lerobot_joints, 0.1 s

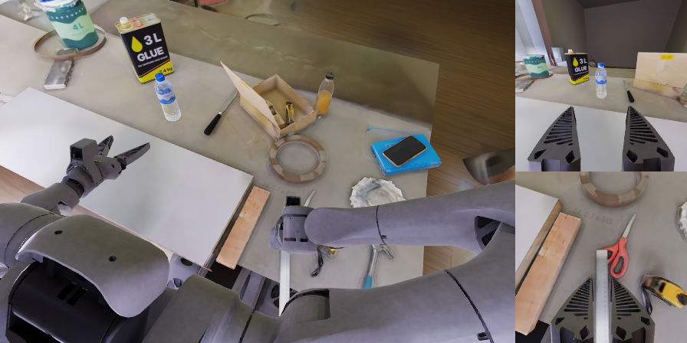R joints 57 -49 -161 -154 134 4 -51, 305 -141 19, 26 8 -96, 32 -95 0, 43. L joints 138 8 -40 -156 -41 25 3, 363 432 145, 92 17 -36, 18 -98 0, 119. Camera 1 -173 836, 51 21 -83, 40 -92 1
{"right_j1.pos": 57.1, "right_j2.pos": -48.9, "right_j3.pos": -160.8, "right_j4.pos": -154.4, "right_j5.pos": 134.4, "right_j6.pos": 3.8, "right_j7.pos": -51.4, "right_grip.pos": 35, "left_j1.pos": 138.0, "left_j2.pos": 8.1, "left_j3.pos": -40.5, "left_j4.pos": -156.0, "left_j5.pos": -41.1, "left_j6.pos": 24.8, "left_j7.pos": 2.8, "left_grip.pos": 99}

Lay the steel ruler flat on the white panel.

{"right_j1.pos": 57.1, "right_j2.pos": -48.9, "right_j3.pos": -161.0, "right_j4.pos": -154.4, "right_j5.pos": 134.2, "right_j6.pos": 4.0, "right_j7.pos": -51.4, "right_grip.pos": 30, "left_j1.pos": 138.0, "left_j2.pos": 8.1, "left_j3.pos": -40.5, "left_j4.pos": -156.0, "left_j5.pos": -41.1, "left_j6.pos": 24.8, "left_j7.pos": 2.8, "left_grip.pos": 99}
